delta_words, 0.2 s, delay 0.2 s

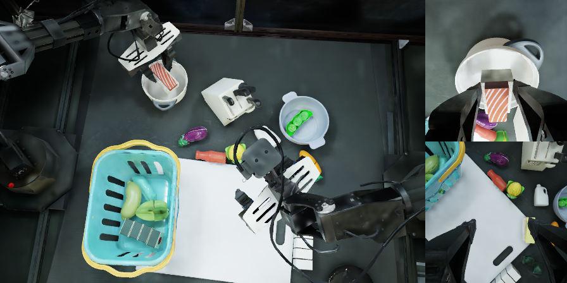R 79 740 146, -38 81 44, 76 0 65, 63. L -130 905 449, 7 99 -10, 74 1 67, 36. Camera 980, 0 96 29, 100 0 0

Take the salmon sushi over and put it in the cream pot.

R right 0 open 1 L right 2 down 28 near 3 tipaway 3 cw 1 tipleft 3 close 11
